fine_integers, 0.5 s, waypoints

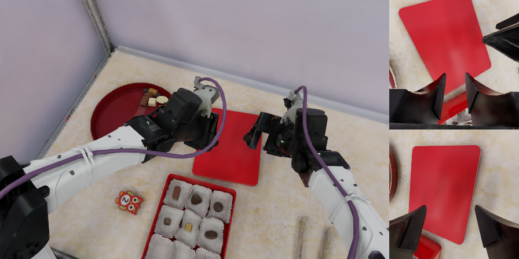R 509 -77 86, 56 48 -67, 27 -87 -40, 88. L 449 60 119, 60 -44 -67, -27 -90 34, 35. Camera 152 1 750, 43 15 -89, 33 -94 0
50923,-7655,8588,-24905,-1666,-8884,8812,44915,6032,11923,25311,-1898,9521,3457

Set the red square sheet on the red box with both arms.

50925,-7656,8589,-24879,-1719,-8937,8794,48220,8327,8673,25429,1764,10174,3495
